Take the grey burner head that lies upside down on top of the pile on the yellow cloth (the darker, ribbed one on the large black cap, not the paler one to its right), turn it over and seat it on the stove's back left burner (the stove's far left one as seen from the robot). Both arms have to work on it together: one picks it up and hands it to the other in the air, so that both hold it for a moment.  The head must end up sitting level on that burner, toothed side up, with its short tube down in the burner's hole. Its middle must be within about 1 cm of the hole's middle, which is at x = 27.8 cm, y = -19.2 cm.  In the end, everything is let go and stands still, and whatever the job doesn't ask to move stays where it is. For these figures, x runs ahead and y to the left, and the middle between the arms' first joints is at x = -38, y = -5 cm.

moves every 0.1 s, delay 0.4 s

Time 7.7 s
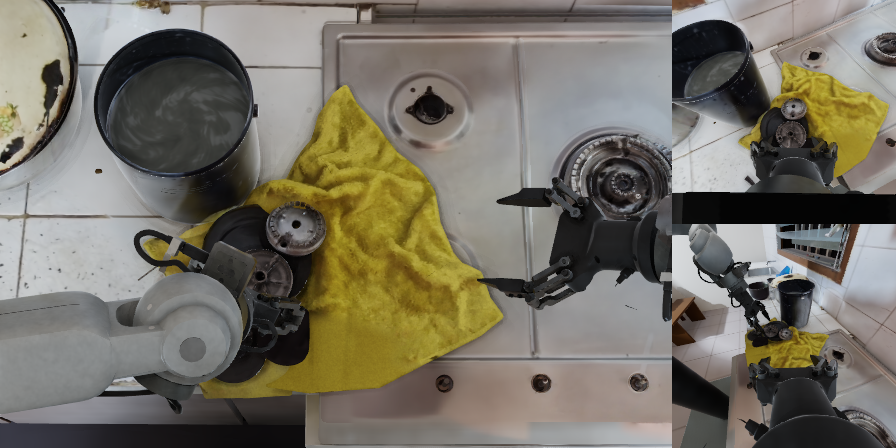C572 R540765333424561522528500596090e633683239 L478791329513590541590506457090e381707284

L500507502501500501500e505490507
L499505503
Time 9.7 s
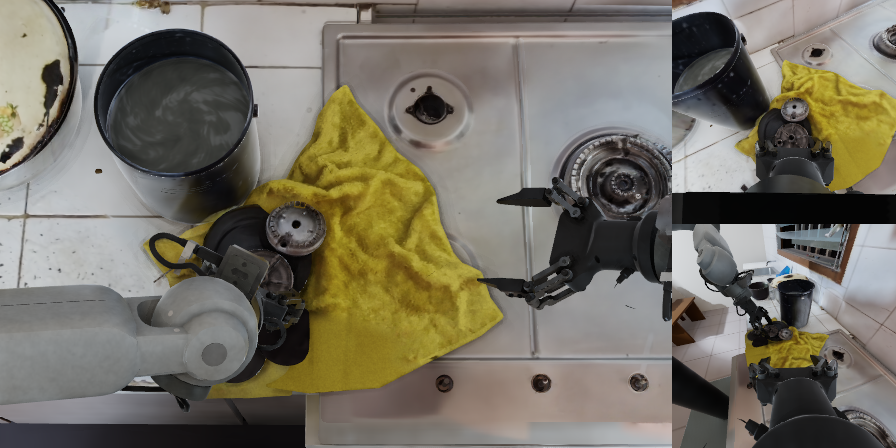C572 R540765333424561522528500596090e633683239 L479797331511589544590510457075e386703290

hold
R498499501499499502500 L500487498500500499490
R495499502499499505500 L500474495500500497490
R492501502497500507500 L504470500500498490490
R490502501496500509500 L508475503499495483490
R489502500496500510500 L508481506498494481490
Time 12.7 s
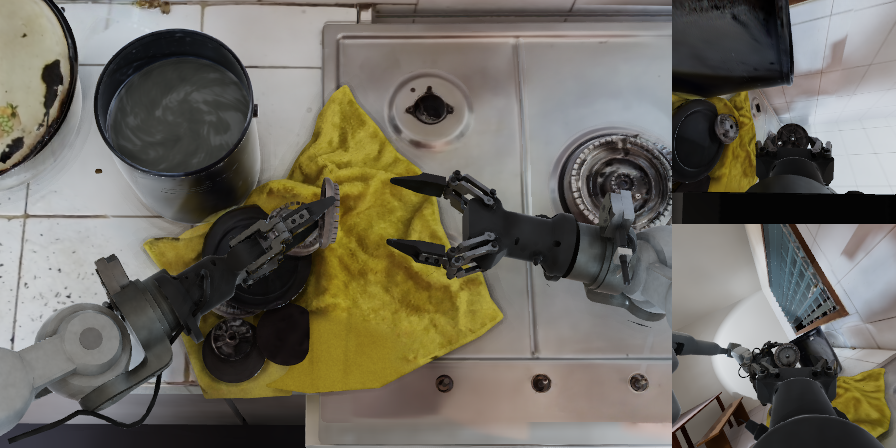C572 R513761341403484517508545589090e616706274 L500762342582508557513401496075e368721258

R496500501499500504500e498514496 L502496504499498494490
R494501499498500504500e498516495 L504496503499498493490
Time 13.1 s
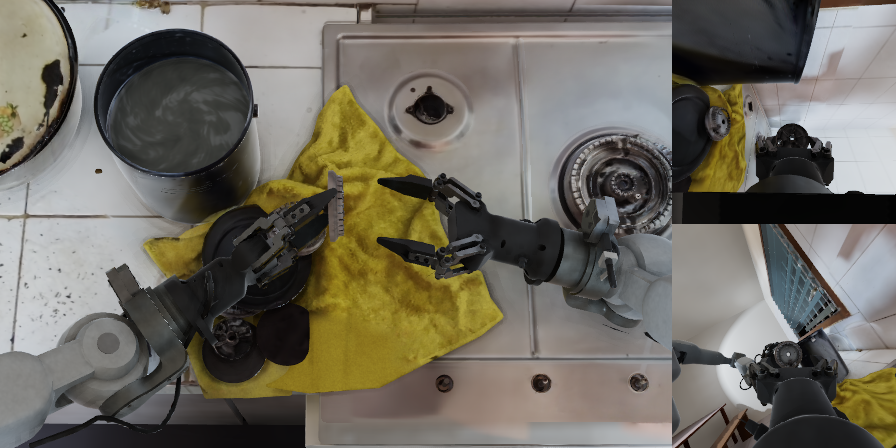C572 R511761341405476518504547588090e614712275 L501760343580498560499400498075e370726259

R496500500499499503500 L501498503500498495490e505512496
R497501498 Le502508495
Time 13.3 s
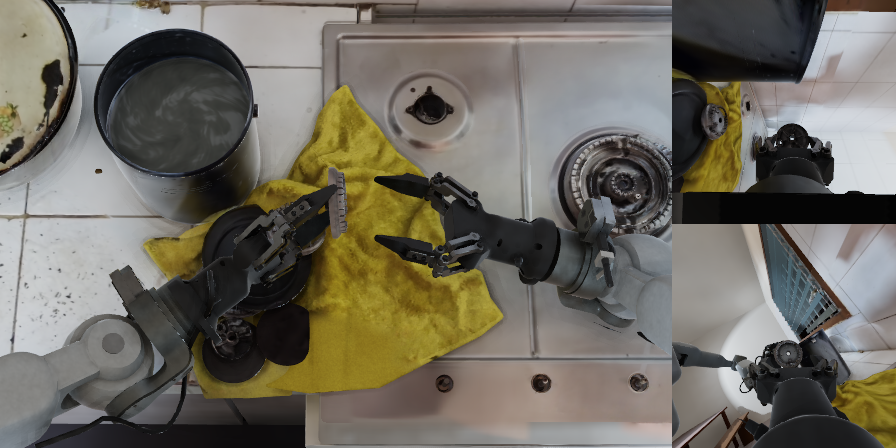C572 R510761341405473518503548588090e613714274 L502759343579494561494400498075e371727259

Re501505495
Re502504495
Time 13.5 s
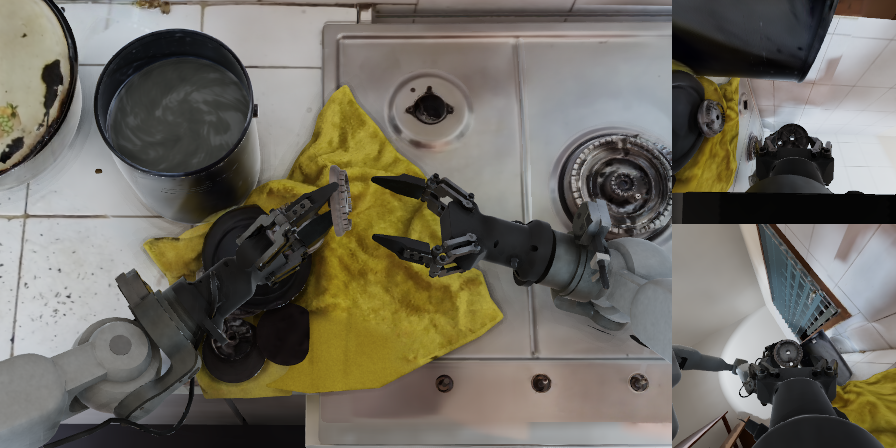C572 R509761342406471519502549587090e613716274 L502758344578491562489401499075e373729259

hold
hold
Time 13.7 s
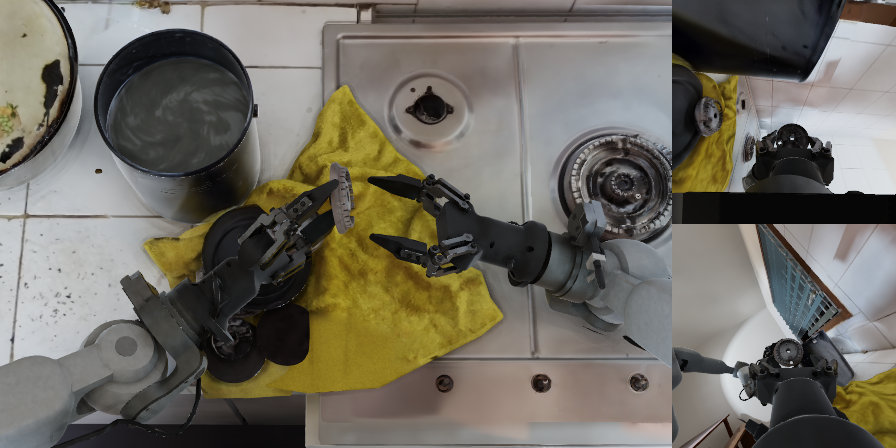C572 R509761342406470518501550587090e612717274 L503758344577489563486401499075e374731259

hold
hold
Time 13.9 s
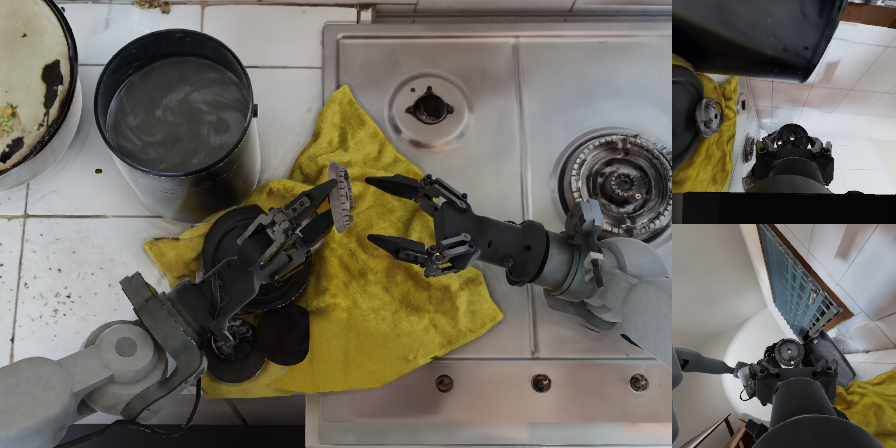C572 R508761341406469518500550587090e612718274 L502758344576489563486401499075e374732258

hold
hold
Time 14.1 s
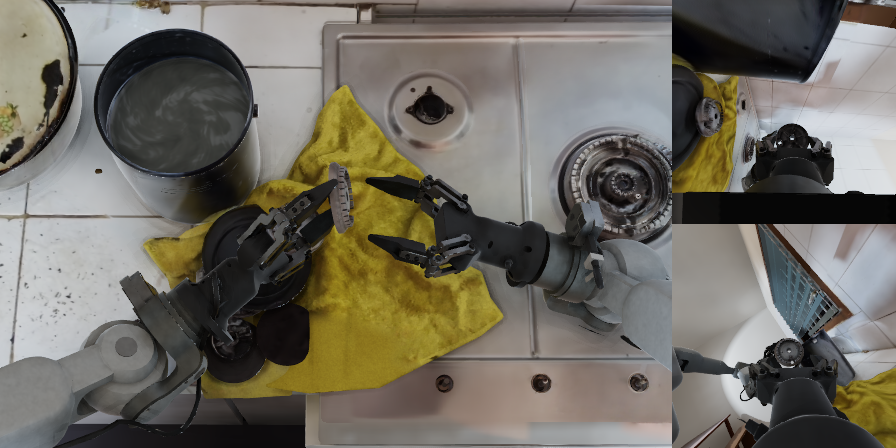C572 R508761341406469518500550586090e612719273 L503758344577489563486401499075e374732258

hold
hold
hold
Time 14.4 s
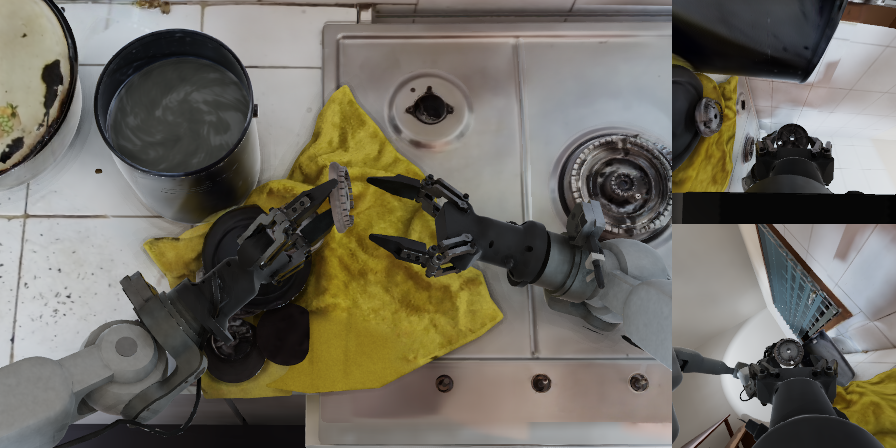C572 R508761342407469518500550587090e612718273 L503758344577488563486401499075e374732258

R494497501
R488495503500501499500
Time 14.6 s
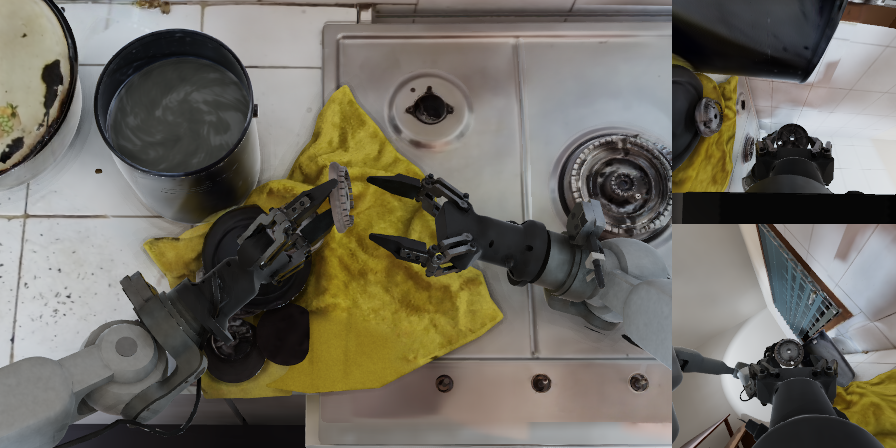C572 R508761341406469518500550587090e612718273 L503758344577488563486401499075e374732258

R489494502
R490494501
R491496502
R490495501e500504497
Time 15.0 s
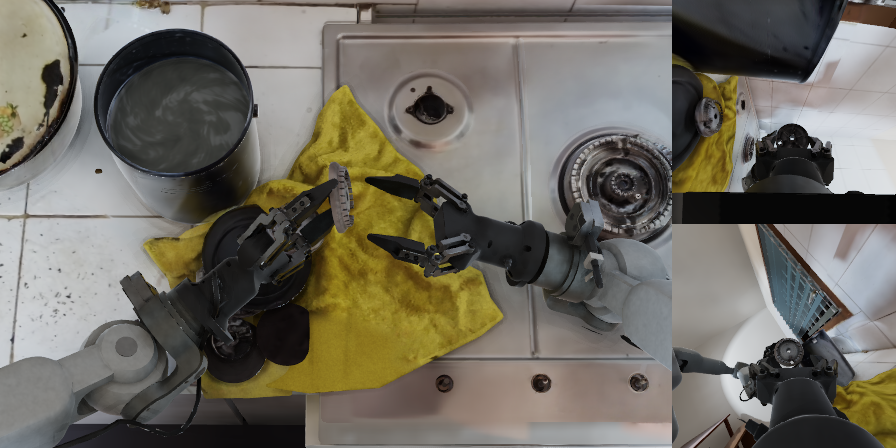C572 R507761342406470519501550586090e612718273 L503758344577488563486401499075e374732258

R491495501e501504496
R493496502
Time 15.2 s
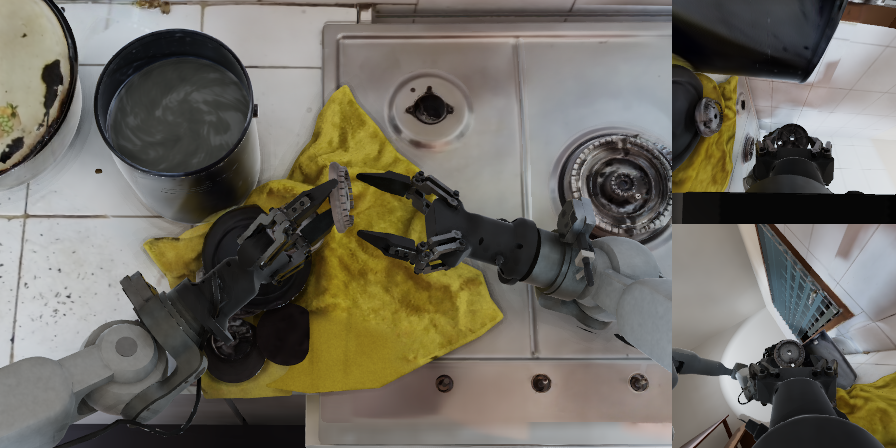C572 R505760342406470519501550586090e612718274 L503758344577488563486401499075e374732258

R494498501500501499500
R493497501
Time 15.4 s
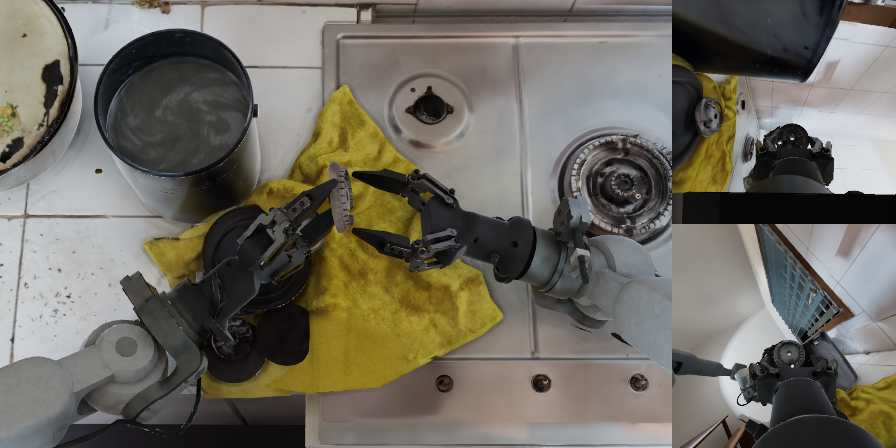C572 R504759342406471519502550587090e612718274 L503758344577488563486401499075e374732258

R494496501
R496498501500500500490
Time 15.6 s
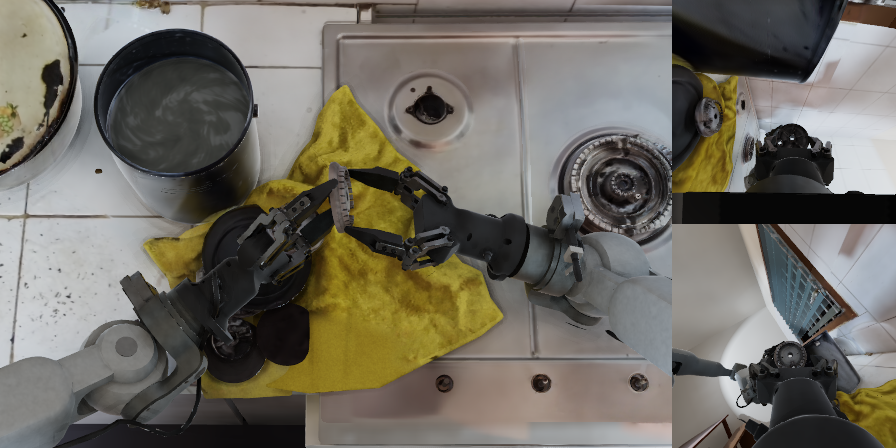C572 R502758343406470519501550587090e612719273 L503758344577488563486401499075e374732258

R497499500500500500490
R498499500500500500493
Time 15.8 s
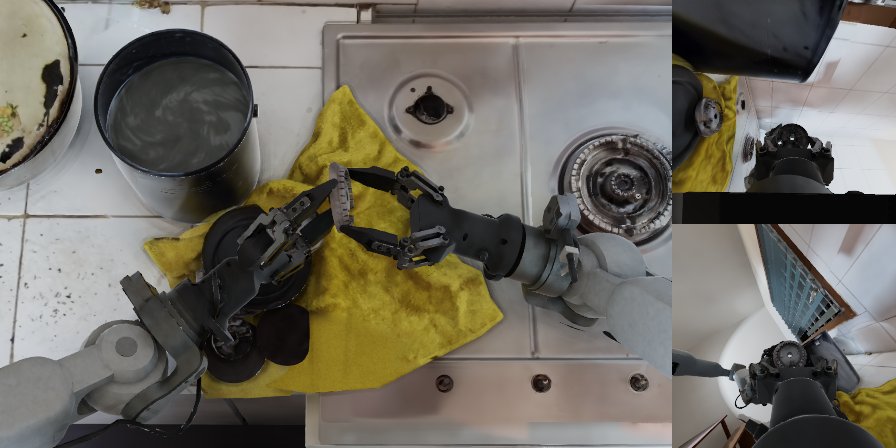C572 R501758343406471519502550587090e612718273 L503758344577488563486401499075e374732258

hold
hold
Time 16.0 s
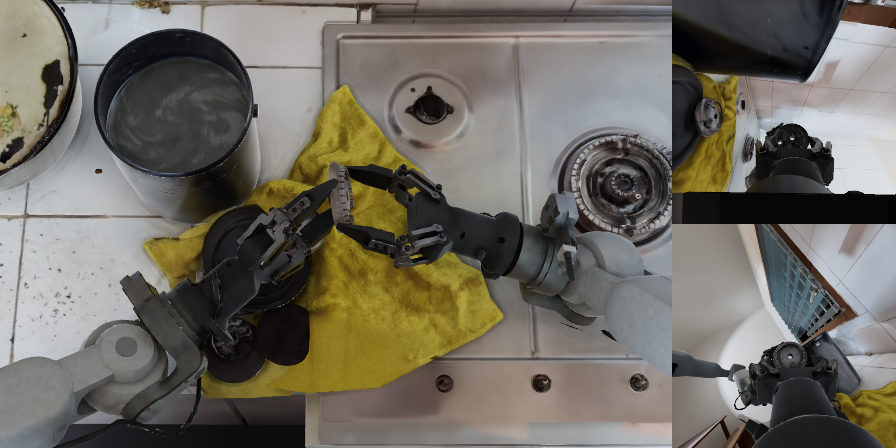C572 R500757343406471519503550587089e612718273 L503758344577488563486401499075e374732258

hold
hold
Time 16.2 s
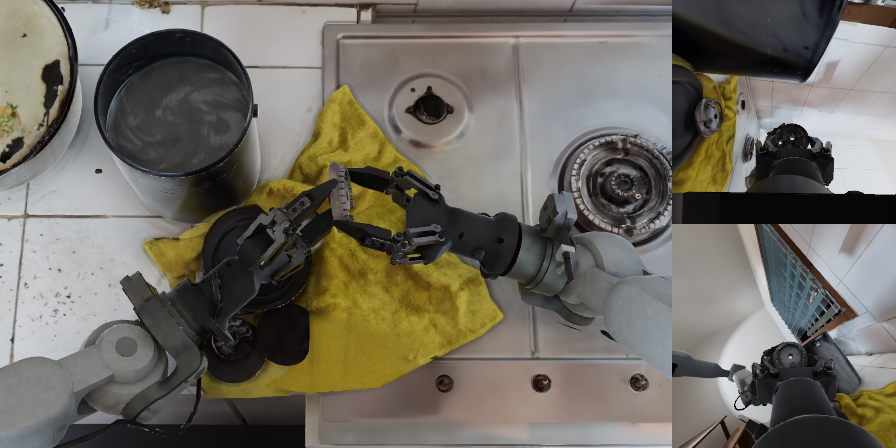C572 R500757343406471520503550586081e612718274 L503758344577488563486401499075e374732258

R499499500501500500460
R500499500501500500460
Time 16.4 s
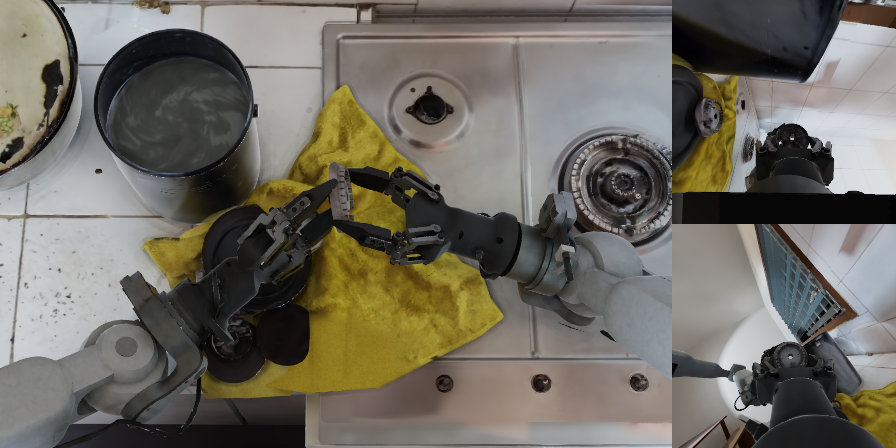C572 R500757343406471519503550586081e612718274 L503758344577488563486401499075e374732258

R500500500500499500460
R500500500500499500460
R500500500500500500460
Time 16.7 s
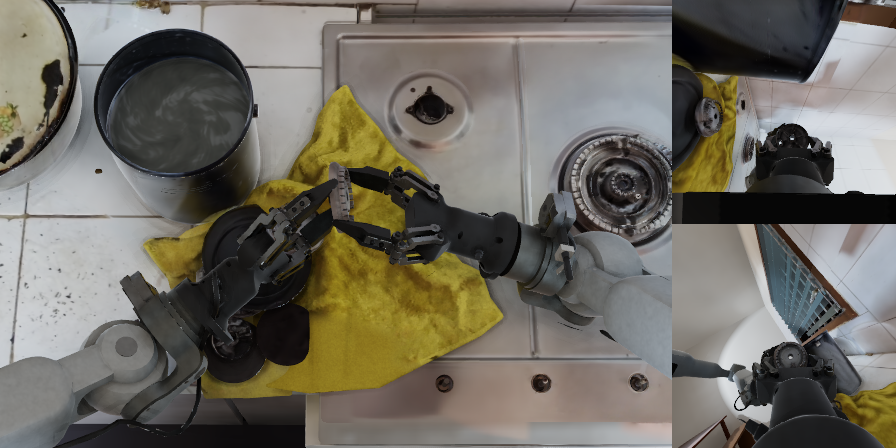C572 R500757343406471520503550587074e612718274 L503758344577488563486401499075e374732258

hold
hold
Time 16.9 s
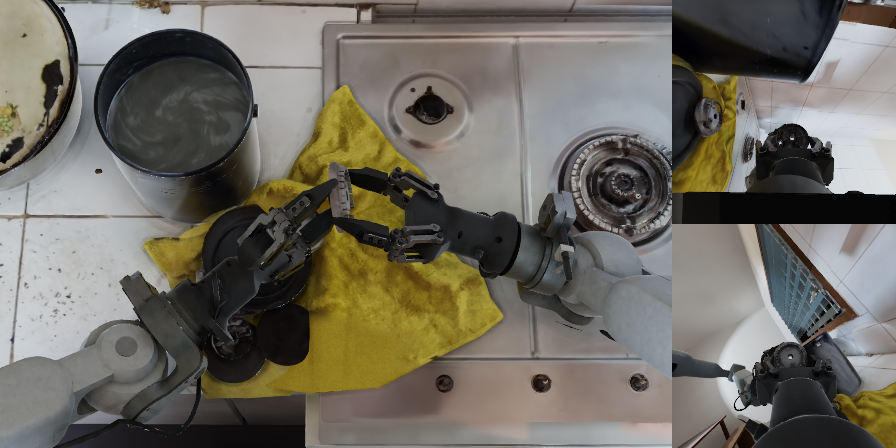C572 R500757343406471519503550587074e612718274 L503758344577488563486401499075e374732258

hold
hold
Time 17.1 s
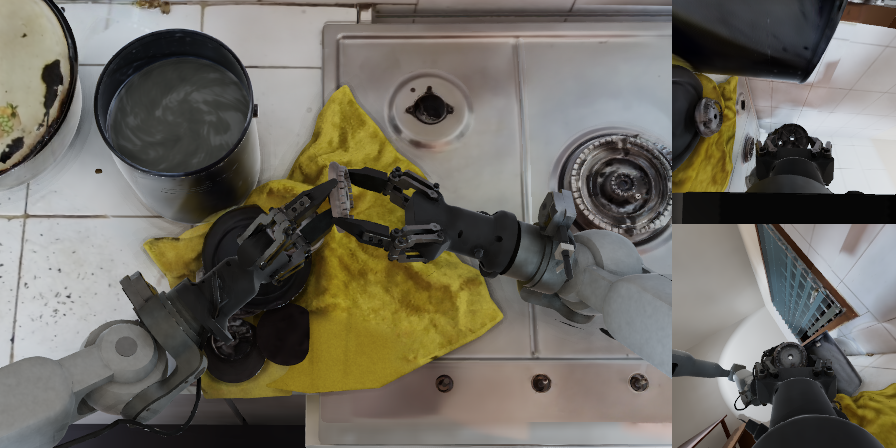C572 R500757343406471519502550587074e612718274 L503758344577488563486401499075e374732258

L500500500500500500515
L500500500500500500515
L500500500500500500513
L500500500500500500505
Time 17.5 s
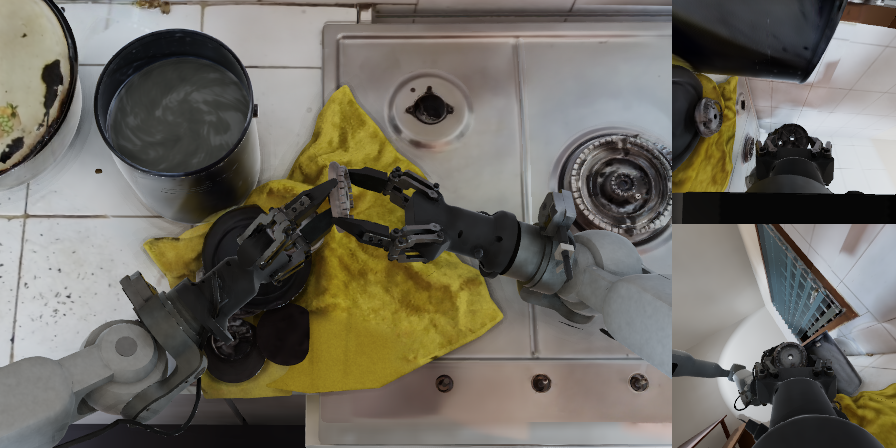C572 R500757343406471519502550587074e612718274 L502758344577488563486401499075e374732258

hold
hold
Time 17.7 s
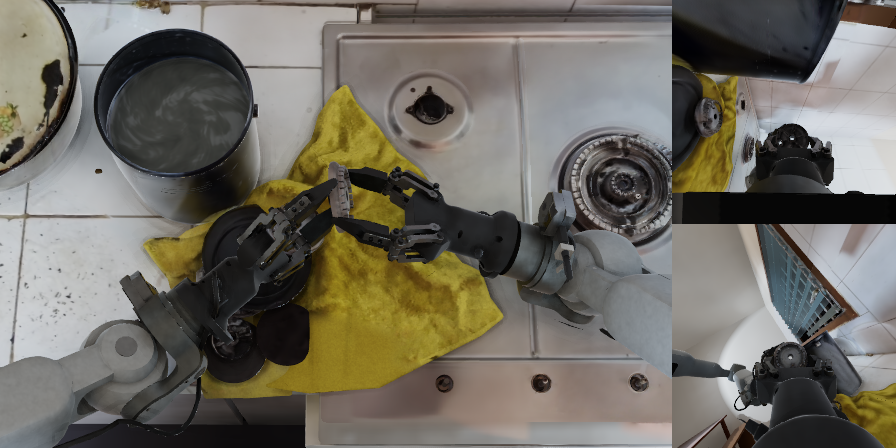C572 R500757343406471519502550587074e612718274 L502758344577488563486401499080e374732258

hold
R507500505500501495490 L495501495
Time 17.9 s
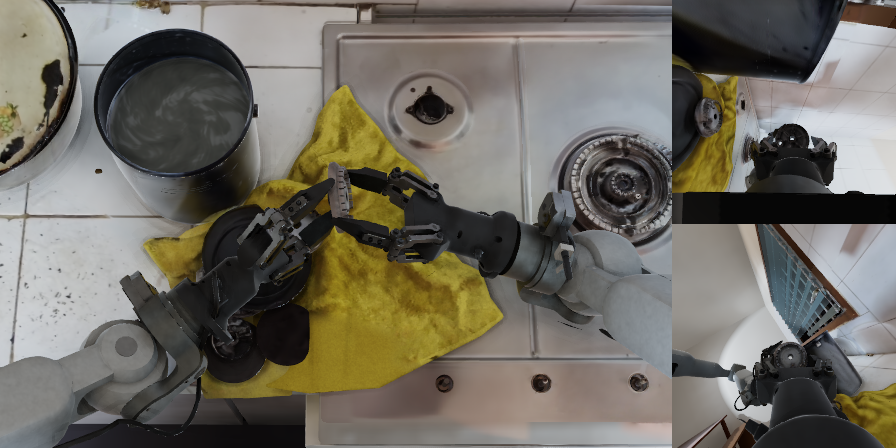C572 R500757343406471519502550587074e612718274 L502758344577488563486401499088e374732258

R514499510499502490490 L490501491
R519501518499503486490 L483504486
R520506522499504483490 L481504483
R518511523499504482490 L479505482
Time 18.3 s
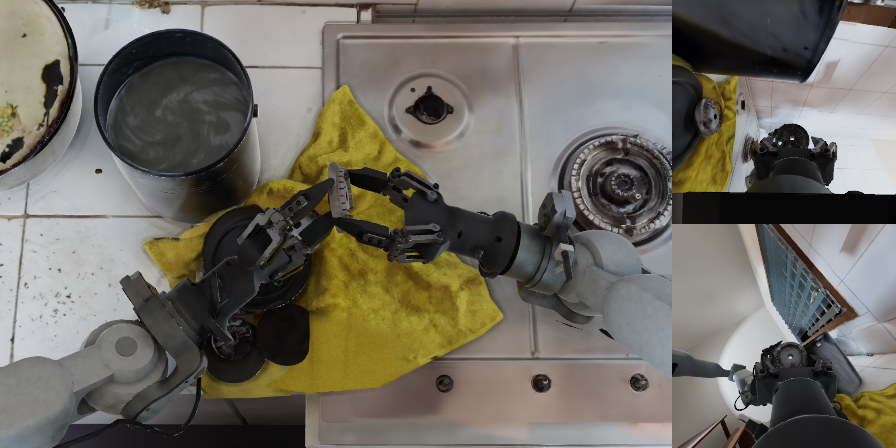C572 R500757343406473519503550587074e612717274 L502758344577488563486401499089e373731258

R516512523499504482490 L479504481
R514513523499504482490 L479505481
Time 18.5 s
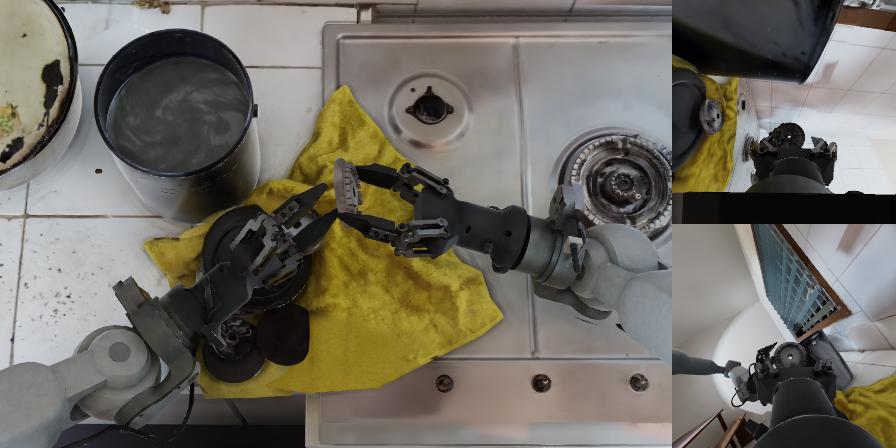C572 R502758346404481521509551586074e615713272 L500758342576488563486401498089e372730256

R514513523499503482490 L480505481
R514513523499503482490 L488504489
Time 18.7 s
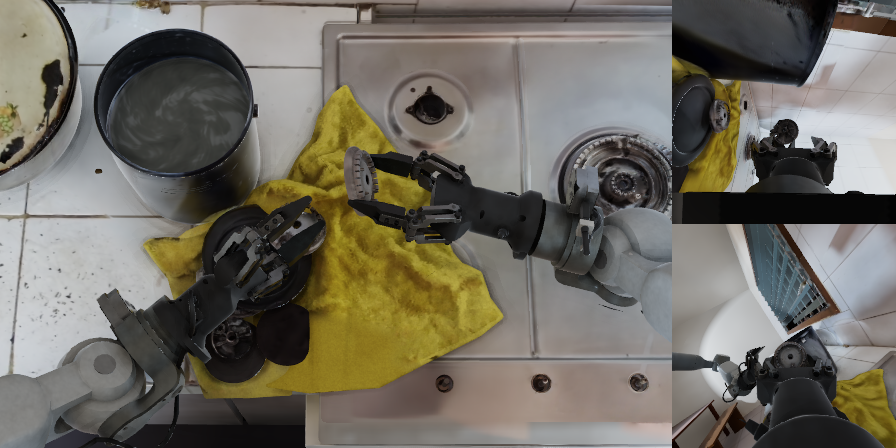C572 R507762351403497524520550584074e618707271 L495759338576488563486401498089e369727252

R514513524499504481490 L496502496e498500492
R513513523499504482490 Le499502495
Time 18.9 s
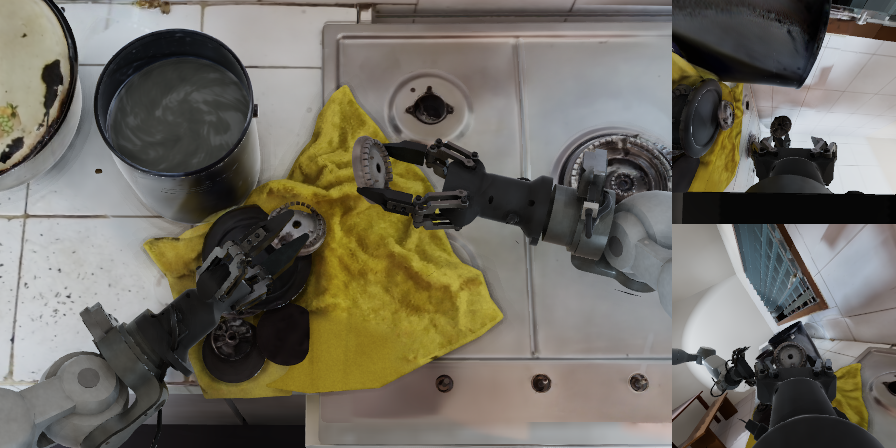C572 R509765355404507527527548583074e619704271 L491759336576488563486401498089e367726250

R512512523500503482490
R511514523499503482490
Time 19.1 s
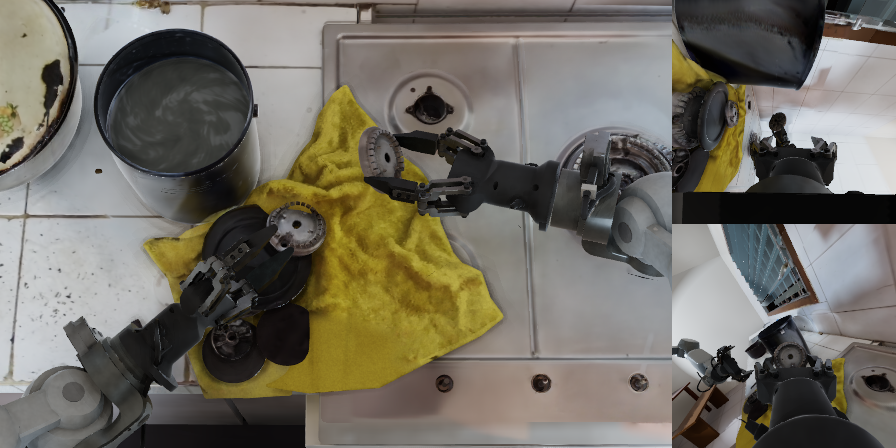C572 R512769359406521528535546582074e619700271 L488760333576488563486401498089e365724247

R510513523499503482490
R510514524499503481490
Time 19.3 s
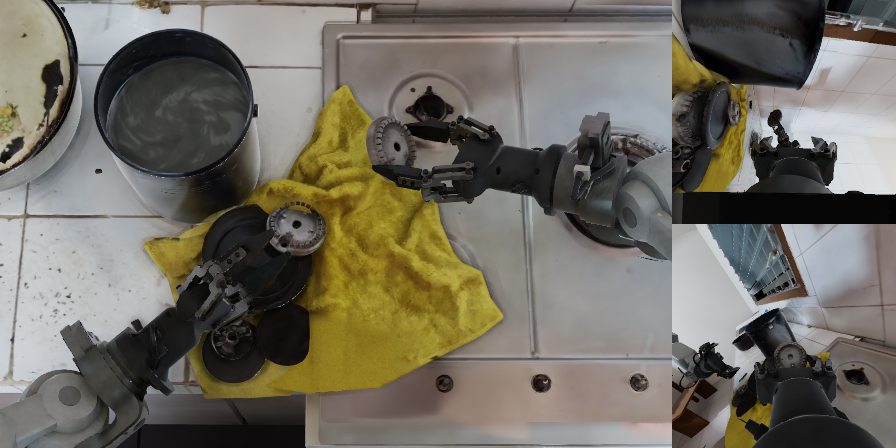C572 R515773364411534531544541580074e619697272 L487760332577488563486401499089e364724246

R510514524499503482490
R510513524499503482490
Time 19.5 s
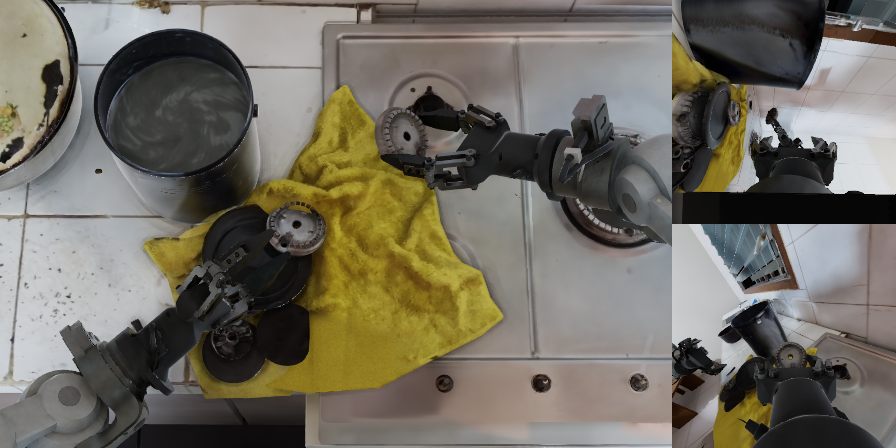C572 R518776368418546533551536578074e618694273 L487760332577488563486401499089e364724246

R511515523499503481490
R509516523499502482490
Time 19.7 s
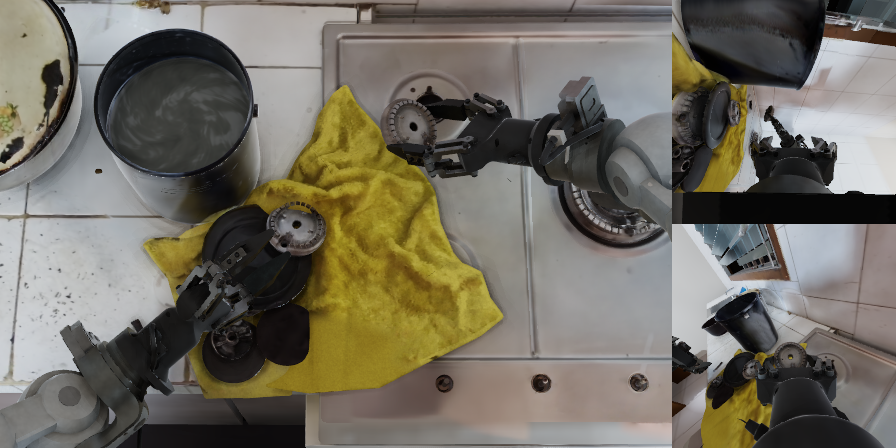C572 R521780372426557534558529576074e617691276 L487760332577488563486401499089e364724246

R507517521499502483490
R504512514499502489490
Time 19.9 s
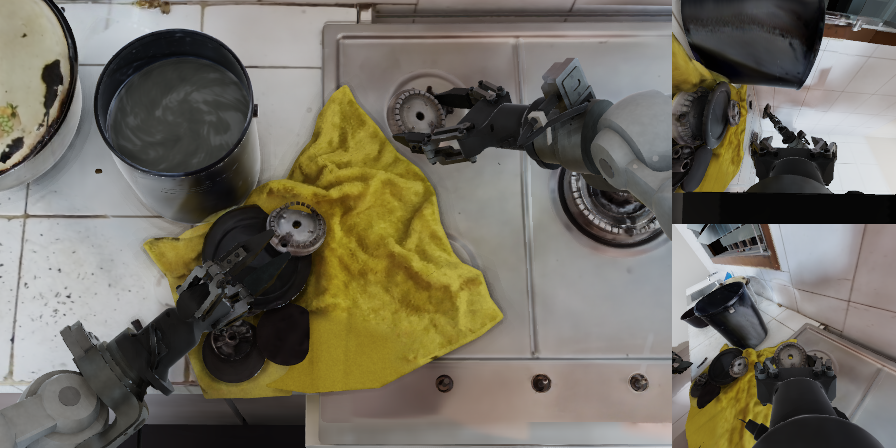C572 R524784377435567535563522574074e614689280 L487760332577488563486401499089e364724246

R499511507500500494490
R501514504500501495490
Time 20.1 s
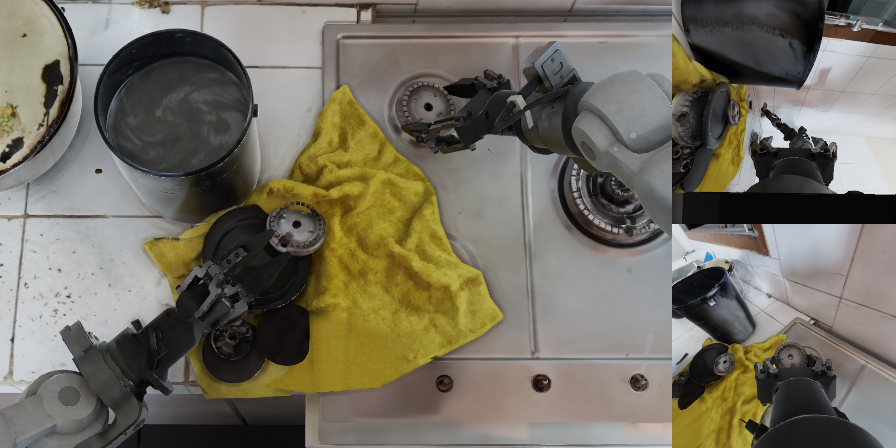C572 R528788382448577536568513572074e609687285 L487760332577488563486401499089e364724246

R502516502499501495490e486494511
R500514500499500496490e486492511
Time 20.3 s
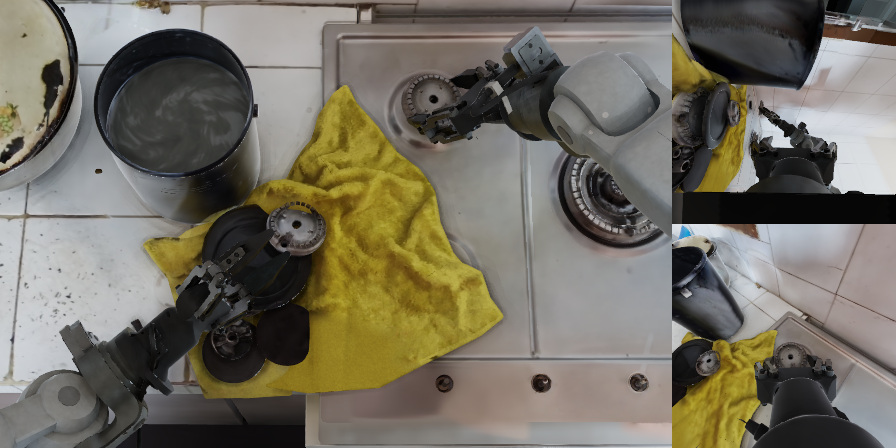C572 R529791385455581536570508571074e606686288 L487760332577488563486401499089e364724246

R501509503500500496490
R500506504
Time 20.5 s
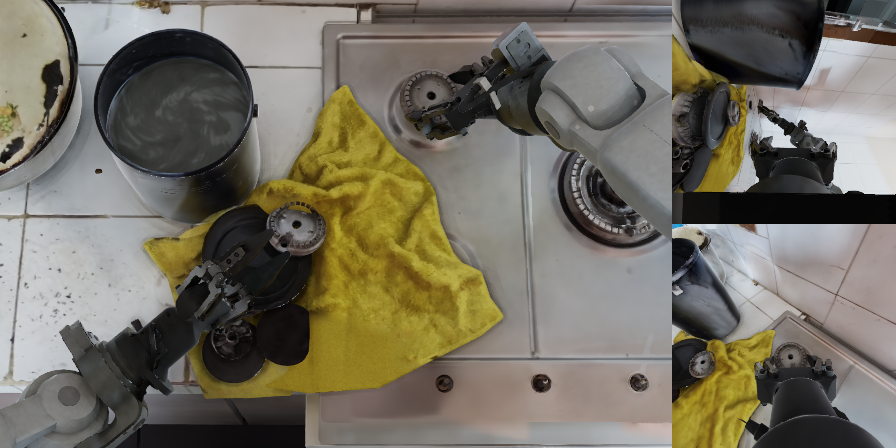C572 R529793386458583537571505571074e603686290 L487760332577488563486401499089e364724246

R500506502500501498490
R501507501e491495506
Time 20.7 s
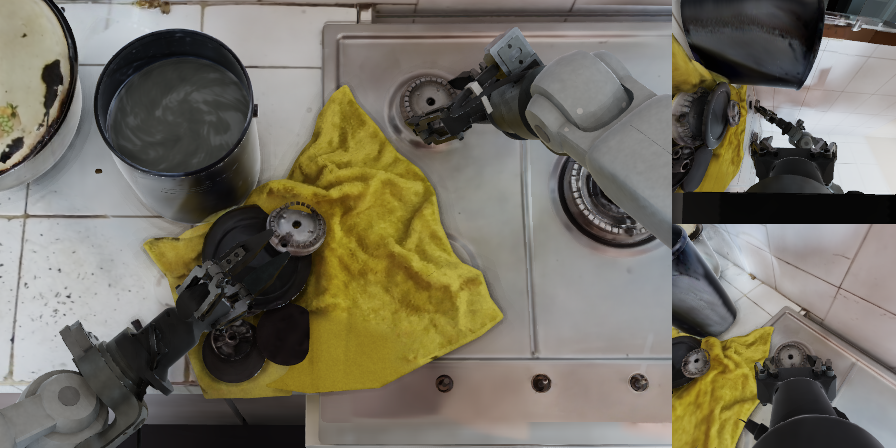C572 R529797386461585536571503570074e601685292 L487760332577488563486401499089e364724246

R499507499499500498490e490493506
R501505501
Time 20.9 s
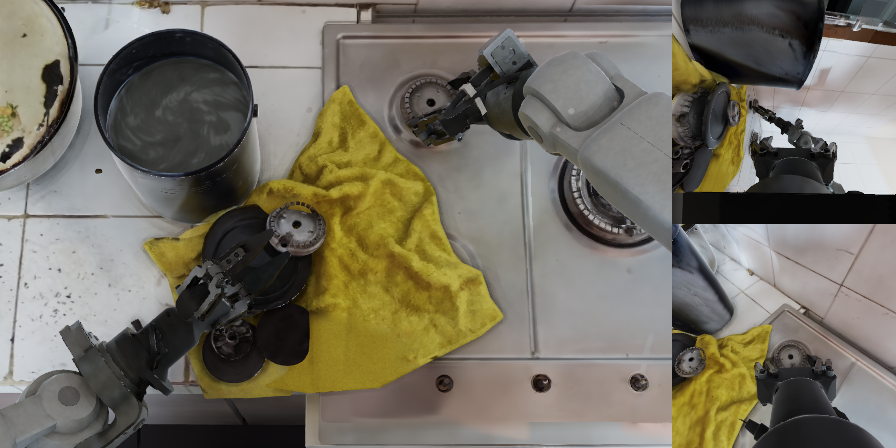C572 R529798387462585536571502570074e599685293 L487760332577488563486401499089e364724246

R500502503
R501502502
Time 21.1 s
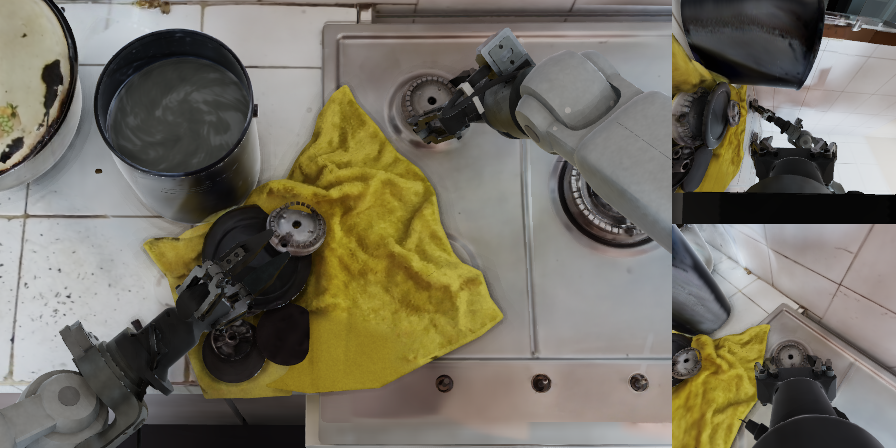C572 R529799387463586537572501569074e598685293 L487760332577488563486401499089e364724246

Re496497502
Re496497502
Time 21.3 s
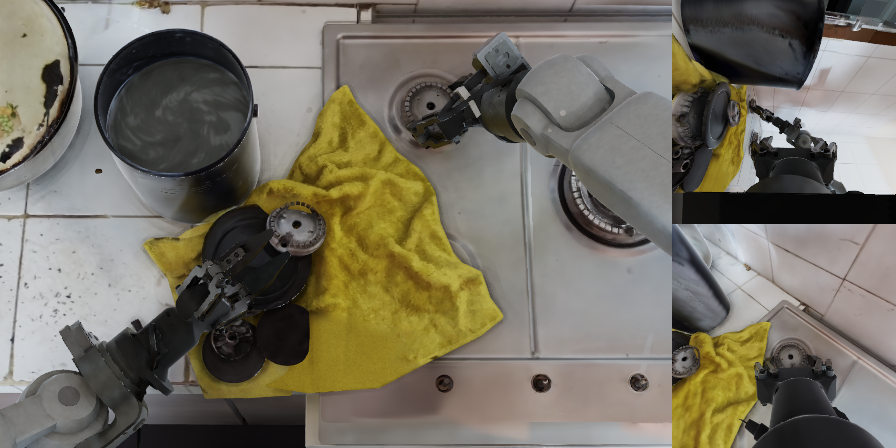C572 R529801387464586536572501570074e597684294 L487760332577488563486401499089e364724246

hold
R499498501
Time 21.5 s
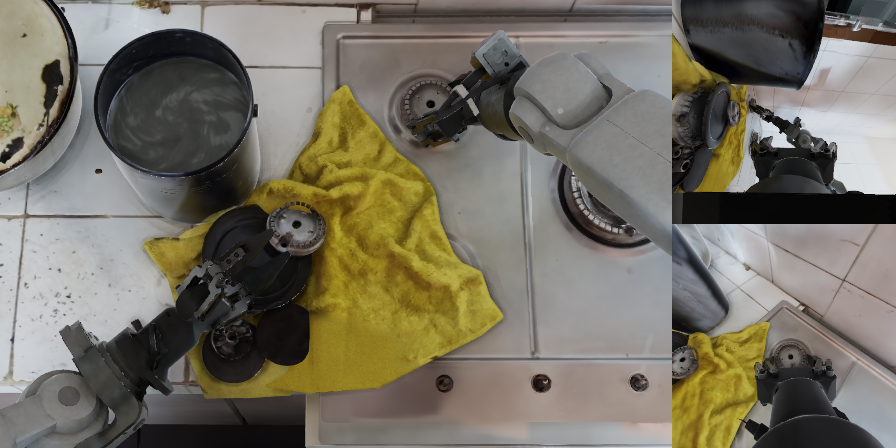C572 R530801387465586536572500570074e596684295 L487760332577488563486401499089e364724246

R499498501
hold
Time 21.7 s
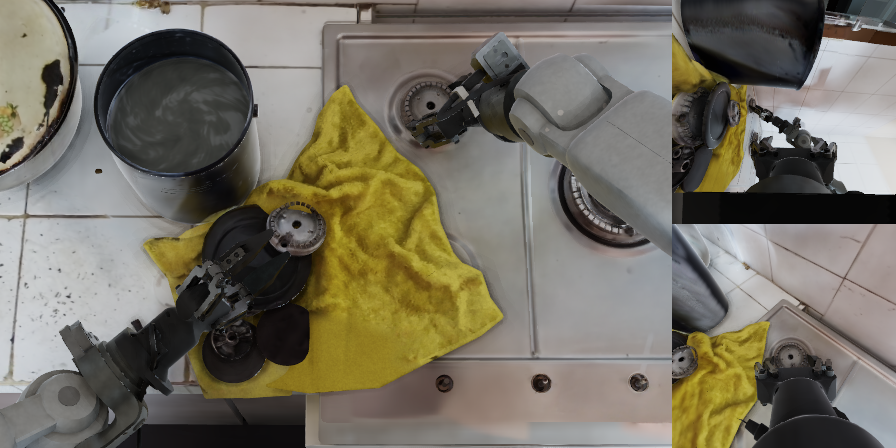C572 R530801387465586536572500569074e596683295 L487760332577488563486401499089e364724246

hold
hold
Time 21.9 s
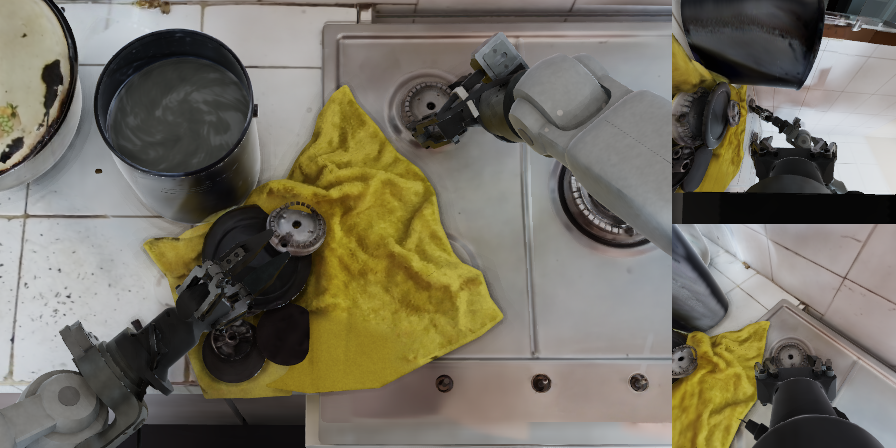C572 R530802387465586536572500570074e596683295 L487760332577488563486401499089e364724246

R501502500
R501503500
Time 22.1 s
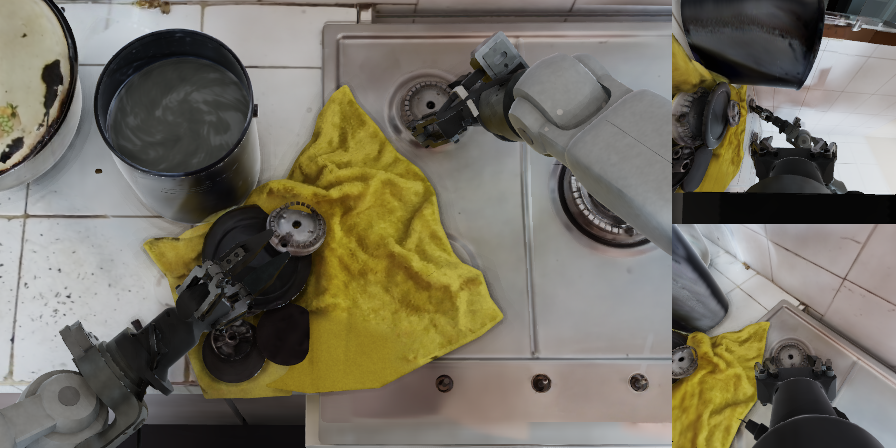C572 R530801387465586536572500570074e596683295 L487760332577488563486401499089e364724246

R500505500
R499506499
R500506498e494497504
R500507498e494496504
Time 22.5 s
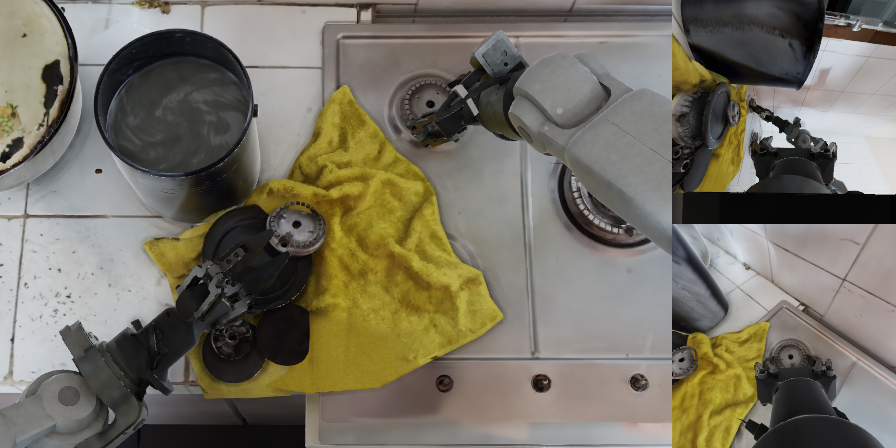C572 R530801388465586536572500569074e595683295 L487760332577488563486401499089e364724246

R500500500500500500490
R500500500
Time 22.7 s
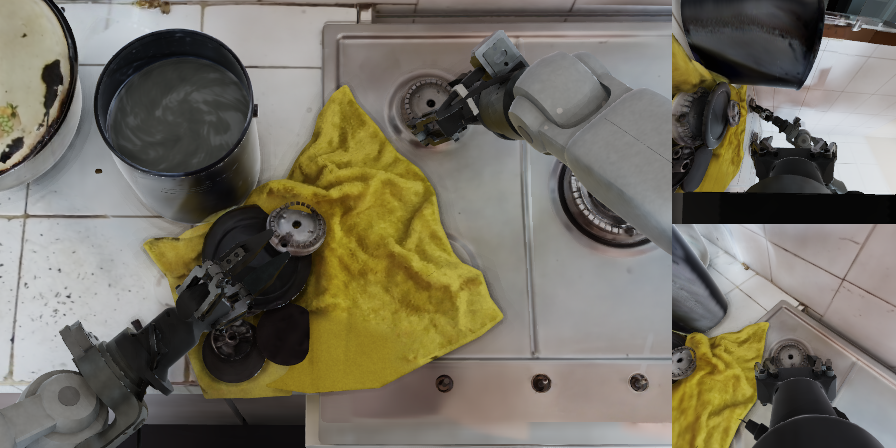C572 R530801388465586536572500569074e595683296 L487760332577488563486401499089e364724246

hold
hold
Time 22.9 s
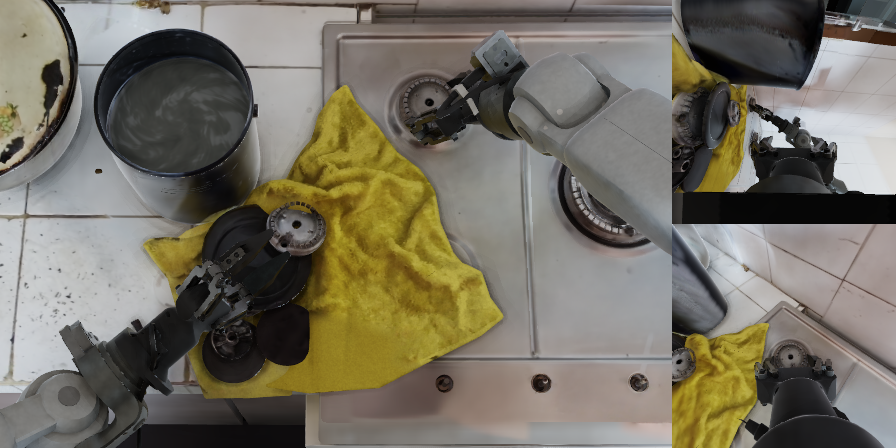C572 R529802388464586537572500569074e594682296 L487760332577488563486401499089e364724246

R500501499500500500516
R500501499500500500516
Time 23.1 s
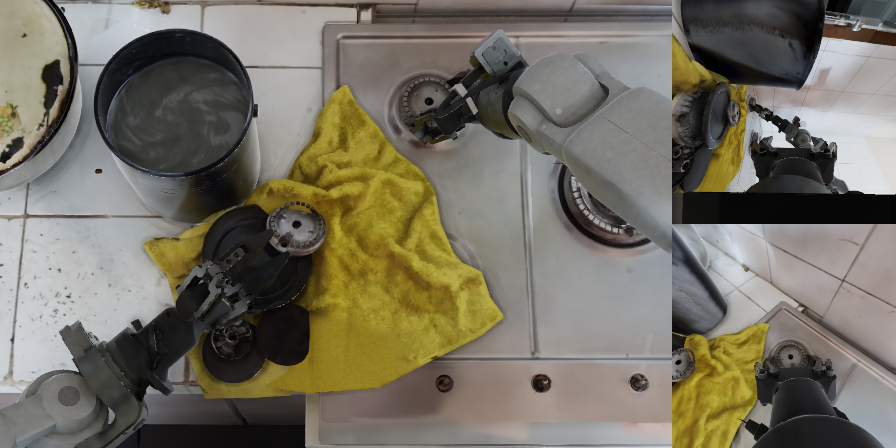C572 R529802389464586537572500569074e594682296 L487760332577488563486401499089e364724246

R501501500500500500514
hold
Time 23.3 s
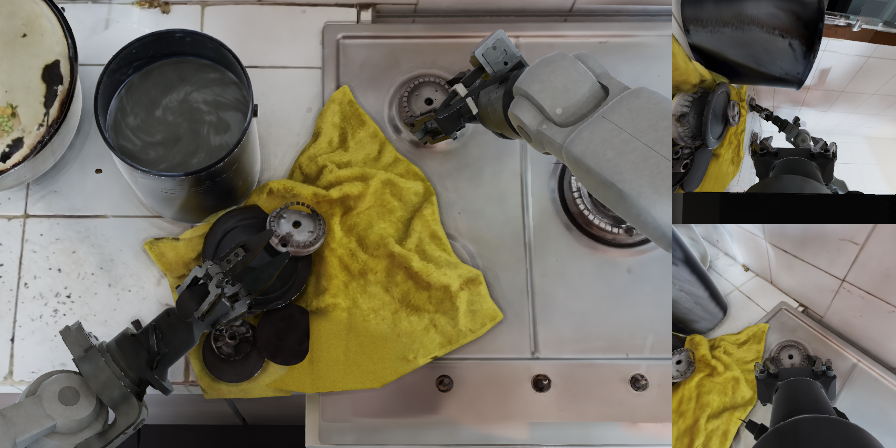C572 R529802388464586537572500569074e594682296 L487760332577488563486401499089e364724246

hold
hold
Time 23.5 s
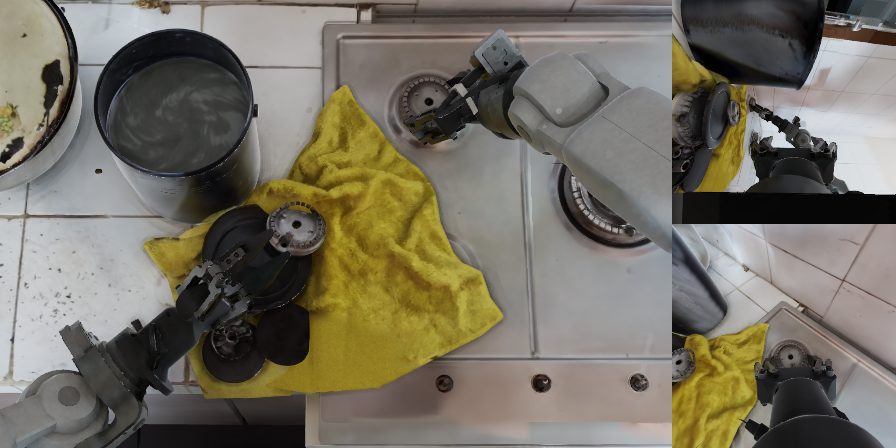C572 R529802388464586537572500569080e594682296 L487760332577488563486401499089e364724246

hold
R502491498
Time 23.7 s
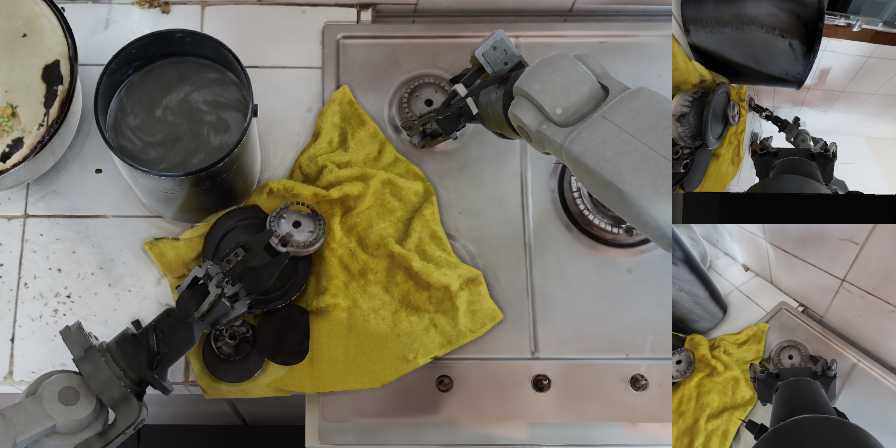C572 R529802388464586537572500569088e594682296 L487760332577488563486401499089e364724246

R503481496
R505466496
R506458497
R506454497
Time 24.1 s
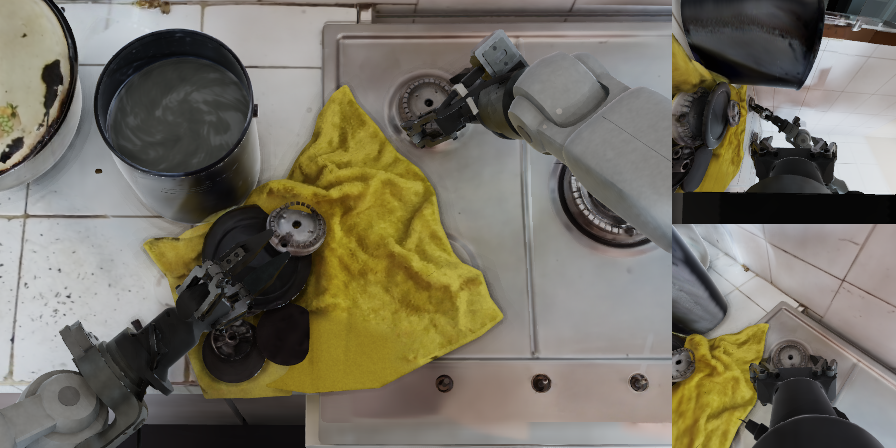C572 R529801388464586537572501569089e594681296 L487760332577488563486401499089e364724246

R506455496e508468486
R503472498e503477492
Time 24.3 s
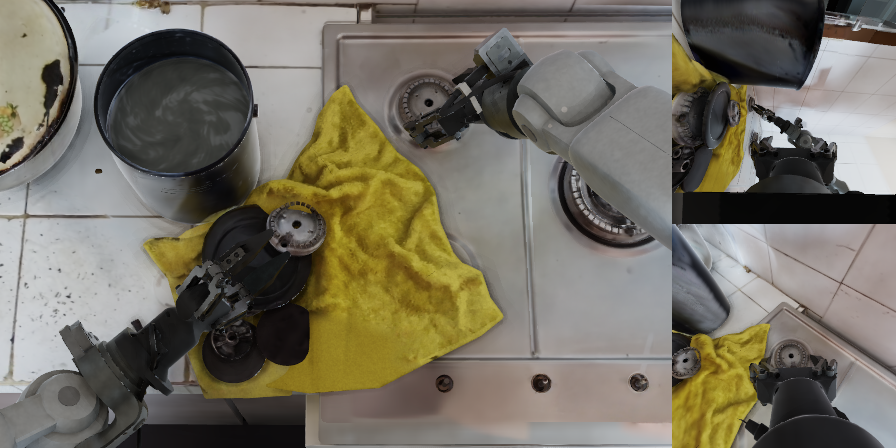C572 R530797387464586536572501569089e596679295 L487760332577488563486401499089e364724246

R502488501
R500498499
